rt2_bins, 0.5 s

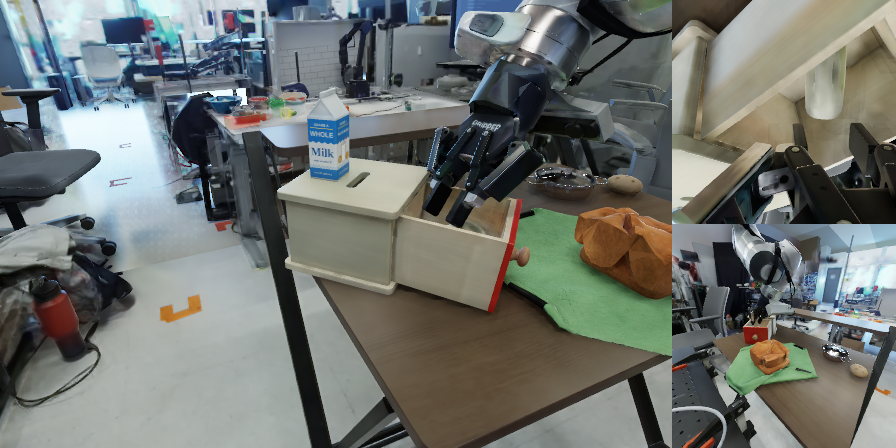R 591 204 94, -11 57 -81, -99 -7 9, 38. Camera 261 454 284, 84 -30 -46, -35 -94 -2

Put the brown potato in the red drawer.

0 147 48 141 97 121 124 146
